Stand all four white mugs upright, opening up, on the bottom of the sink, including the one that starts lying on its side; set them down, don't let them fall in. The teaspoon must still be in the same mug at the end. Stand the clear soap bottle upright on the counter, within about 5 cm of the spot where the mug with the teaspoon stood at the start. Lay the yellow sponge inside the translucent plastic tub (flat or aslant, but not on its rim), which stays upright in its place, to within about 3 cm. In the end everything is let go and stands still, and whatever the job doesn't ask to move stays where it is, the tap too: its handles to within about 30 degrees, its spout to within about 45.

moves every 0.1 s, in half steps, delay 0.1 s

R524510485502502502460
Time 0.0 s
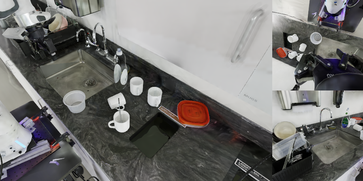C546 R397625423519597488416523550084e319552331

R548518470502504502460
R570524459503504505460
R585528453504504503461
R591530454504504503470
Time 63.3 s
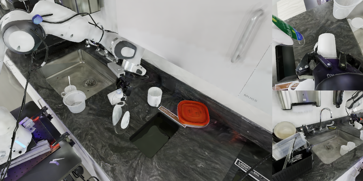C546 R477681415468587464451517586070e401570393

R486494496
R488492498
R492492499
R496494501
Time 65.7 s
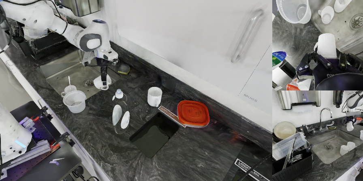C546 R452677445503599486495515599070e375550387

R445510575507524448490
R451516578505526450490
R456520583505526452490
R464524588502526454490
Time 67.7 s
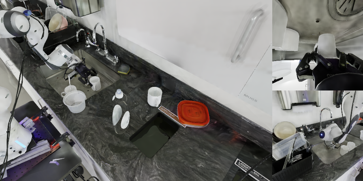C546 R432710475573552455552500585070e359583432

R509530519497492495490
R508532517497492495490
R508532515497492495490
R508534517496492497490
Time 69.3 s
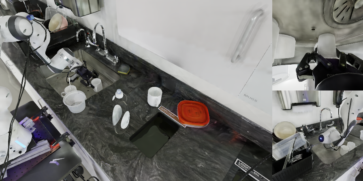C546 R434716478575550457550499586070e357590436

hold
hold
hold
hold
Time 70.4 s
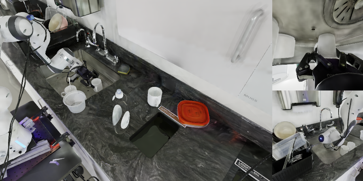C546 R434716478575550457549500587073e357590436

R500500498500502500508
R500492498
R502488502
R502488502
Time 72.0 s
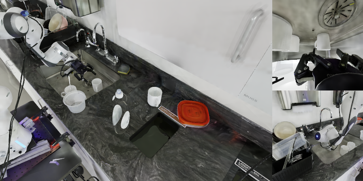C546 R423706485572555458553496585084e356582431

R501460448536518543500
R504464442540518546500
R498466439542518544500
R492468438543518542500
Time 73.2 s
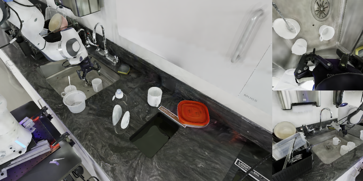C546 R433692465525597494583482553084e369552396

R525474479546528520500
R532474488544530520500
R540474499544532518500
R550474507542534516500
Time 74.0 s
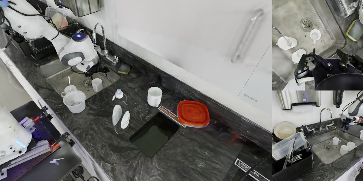C546 R446684464510595529598486512084e375549386

R590480547537540511500
R594486551539540511500
R598490552537540509500
R596494550535538507500
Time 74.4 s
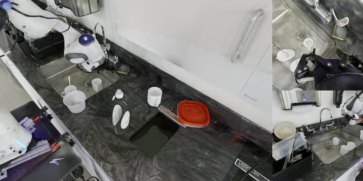C546 R457678469511589545599492490084e379551385

R579502539528530504500
R570508536522526503500
R562510533518522500500e546532518
R556510530516522500500
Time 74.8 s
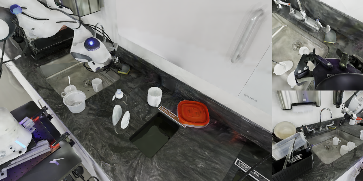C546 R466676474516583554597497477084e385554385

R551512525514518500500
R545514522512516500500
R540518518510514499500
R536522515508512499500
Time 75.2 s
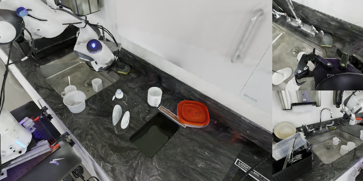C546 R470674477519579558595499470084e388556386

R534526515506512499500
R533528513504510499500
R531528512504510499500
R525524507502508498500
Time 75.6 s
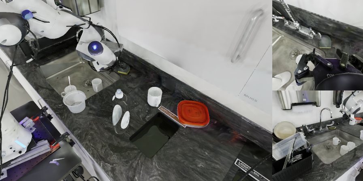C546 R473675479520577560595500467084e391558386

R522522505502508498500
R518520500500506498500
R516518500
R514518498
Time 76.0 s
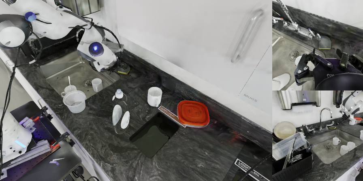C546 R474676480521577561594501467084e392559387

R514518498
R512518500
R510514501
R506508501
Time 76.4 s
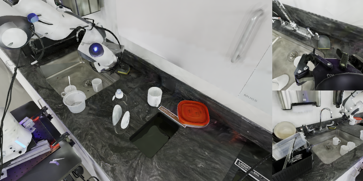C546 R475678479523577560594500465084e393560387

hold
hold
R498494500
R498496500
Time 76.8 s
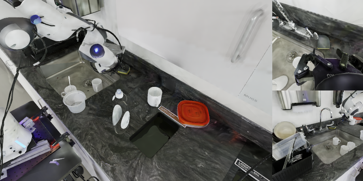C546 R476679480523577560593500464084e394561388

R496496497
R496496497
R496498497
R496498497
R496498497
R496498497
R503520508500504500500
R507542519500506500500
R510558528500506500500
R517568535
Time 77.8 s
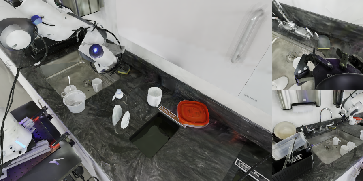C546 R475681481524577559593499463084e396562389

R521568535
R526562532
R524550528
R521538525
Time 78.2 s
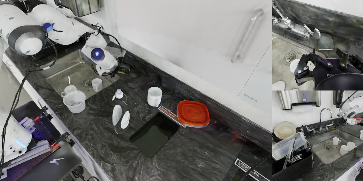C546 R476688483524577559593500462084e400567391

R517526521
R514516516
R511512512
R509510509
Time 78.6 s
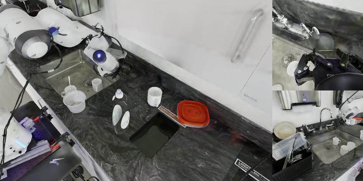C546 R477691485524577559592500462084e403570392

R507510509
R507510509
R507510507500502500460
R505510507500502500460
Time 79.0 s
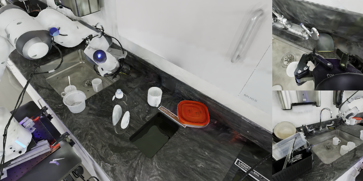C546 R478691486525576560592500461081e403571392

R501506504500500500460
R500502502500500500460
R500500500500500500460
R498500500498500500460
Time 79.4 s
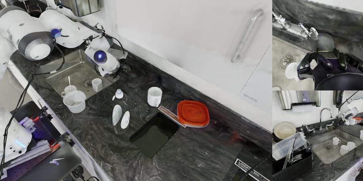C546 R479692486525576560592500461063e404572393

R498500500498500500460
hold
hold
R501500496
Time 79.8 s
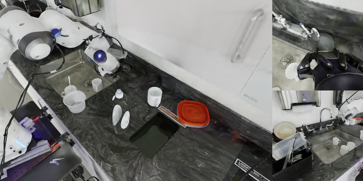C546 R478692487525577559592499461063e404572393

R501500496
R499486490
R497472481
R493468477
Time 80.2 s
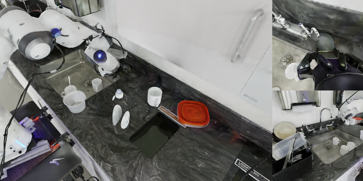C546 R479692486526577559592499461063e403572393

R486468472498498502490
R479470473
R476474472497496504490
R471476476499496506490
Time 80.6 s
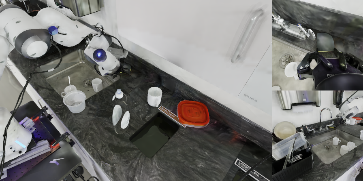C546 R480689484527577558591498459063e402570393

R471478476499494506490
R471480478499494506490
R474482484499494504490
R475484489501494504490
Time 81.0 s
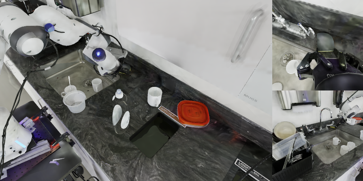C546 R479688481527578557591498460063e400568392

R477486493501494504490
R476488495501494504490
R478488495501496504490
R478488495501496504490
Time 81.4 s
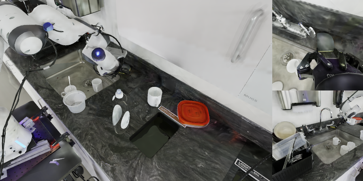C546 R478688481526578557592498460063e399567391

R483488494
R489490494
R495494495
hold
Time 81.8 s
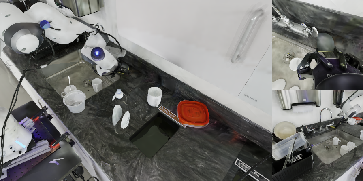C546 R476686480524578557592500461063e398565391

hold
R504504501
R504504501
R504502503
R504502503
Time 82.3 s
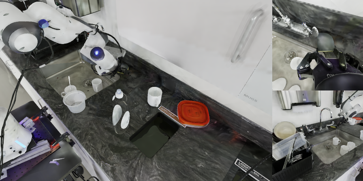C546 R476686480524578557592500461063e397564390

R501502504
R501502504
R501502504
R501502504
R489494478495498503490
R476484452489496505490
R465476431485496506490
R451466413479496507490
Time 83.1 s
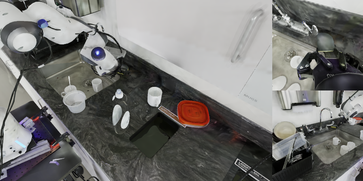C546 R475686476522580555593500463063e395562389

R440458409477496509490
R430454406475496509490
R426450407475496509490
R424450409475496509490
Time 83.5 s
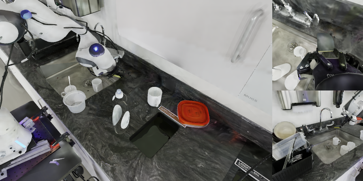C546 R469683464516588546594501466063e386555386

R425448411475496509490
R425446415475494509490
R427442417475494507490
R428440421477494507490
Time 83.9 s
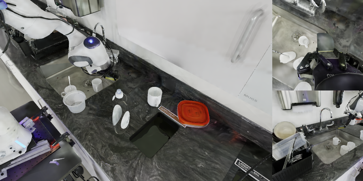C546 R460678452509594533595501470063e375548381

R427440425477494505490
R429438428477494505490
R431438430477494505490
R431438432477494505490
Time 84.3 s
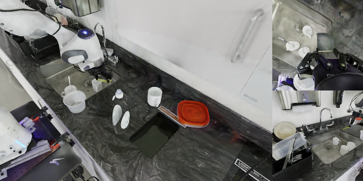C546 R450672440504598520596502473063e365544374

R433438432477494505490
R435438432477494503490
R439438431477494503490
R441438431477494503490
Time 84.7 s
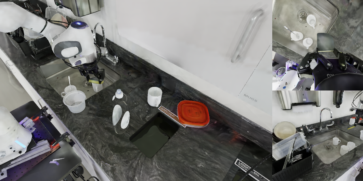C546 R441665430499600506597502476063e355541367

R441440433476492501490
R440440437476492501490
R440440439476492501490
R440440439476490501490
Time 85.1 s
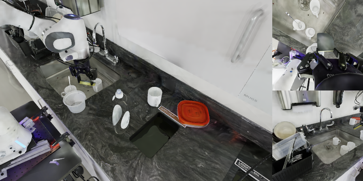C546 R432658418496599490598502479063e345541362

R442442438476490501490
R442444438474490500490
R442446440474490500490
R449466449478490499490
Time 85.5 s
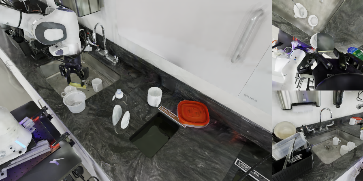C546 R424651409494597476598502482063e338541358

R456488456482490500490
R471520474490492499490
R483542490496494499490
R494556503
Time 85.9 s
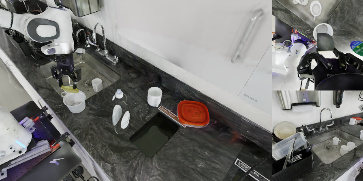C546 R417651400493593464599501485063e333542357

R504564513505496497490
R509570519506496497490
R511572522506496497490
R511572522506496497490
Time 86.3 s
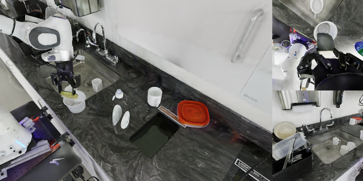C546 R416659399494593464599501484063e335542358

R513568524506496497490
R513552524506496499490e542494518
R513544524506496499490
R513538526506496497490
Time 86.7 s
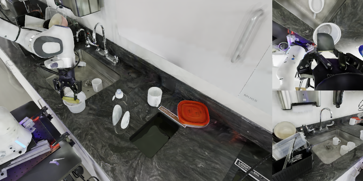C546 R416667399494593463599501484063e339541361

R513536526508496497490
R511530526508496497490
R511526526508496499490
R511524526508496499490
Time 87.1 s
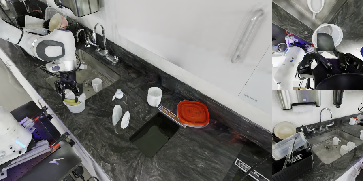C546 R416671399494593463599500484063e342541362

R511526526508496497490
R511528526508496497490
R511526524508496497490
R509518523508496499490
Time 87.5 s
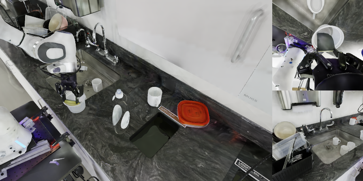C546 R416674399494593463599500485063e344541364

R511514524508496499490
R511510524508496497490
R511508524508496497490
R511506524508496497490
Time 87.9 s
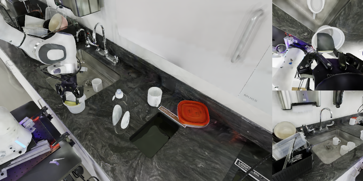C546 R416675399494593463599500485063e345541364

R507506519506496499490
R504504515
R501502510
R501500506
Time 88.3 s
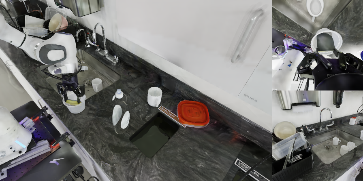C546 R417676401496594466599500486063e345541364

hold
hold
hold
R502498502500500500516
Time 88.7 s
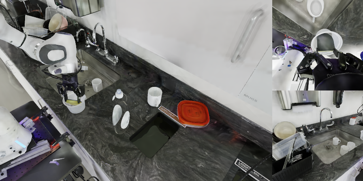C546 R417676402496594466599500486063e346541364

R500498502500500500516
R500498500500500500516
R500500500500500502509
hold
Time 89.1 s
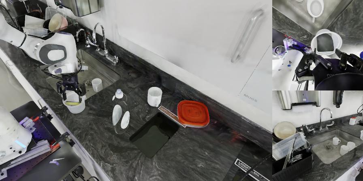C546 R418675402496594466599500487079e346541364

hold
hold
hold
hold
